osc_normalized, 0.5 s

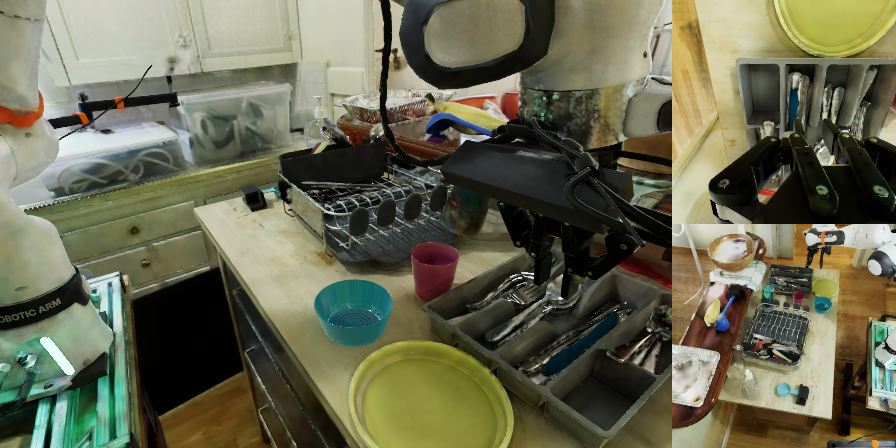R 554 -448 155, 18 1 -98, -6 100 0, 27. Camera 190 -641 404, 41 80 -44, 87 -48 -6

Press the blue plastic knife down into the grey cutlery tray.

[-0.002, -0.005, -0.001, 0.000, 0.000, 0.000, 0.39]
